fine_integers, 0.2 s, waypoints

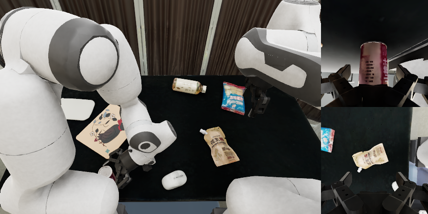R 320 -258 313, -3 1 -100, -100 4 3, 85. L 156 243 48, -33 75 -57, -92 -40 0, 85. Camera -123 20 825, 64 3 -77, 4 -100 0
31957,-25830,31322,21688,-22484,-470,8498,15586,24296,4788,-20199,13201,10510,8496

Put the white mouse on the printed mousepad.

31958,-25831,31322,21688,-22484,-470,8500,15824,23446,5760,-20214,13227,10551,8500
